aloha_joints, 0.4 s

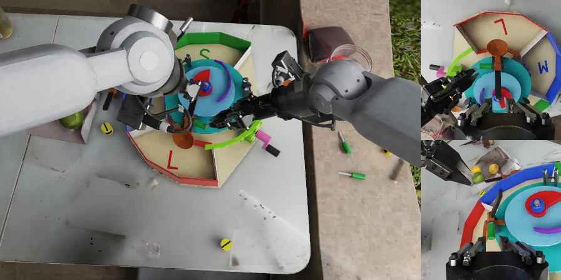R joints -121 -44 73 99 103 -22 -36, 462 -18 148, 1 77 -64, 84 -35 -41, 22. L joints 99 61 -84 -106 6 -39 44, 484 31 246, 35 -15 -92, 39 92 0, 21. Camera 122 -27 896, 37 1 -93, 4 -100 0
[1.736, 1.073, -1.472, -1.857, 0.111, -0.677, 0.765, 0.24, -2.116, -0.763, 1.277, 1.733, 1.804, -0.389, -0.634, 0.25]

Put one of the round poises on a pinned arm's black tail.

[1.729, 1.081, -1.459, -1.852, 0.109, -0.680, 0.757, 0.24, -2.108, -0.727, 1.263, 1.715, 1.771, -0.402, -0.680, 0.23]
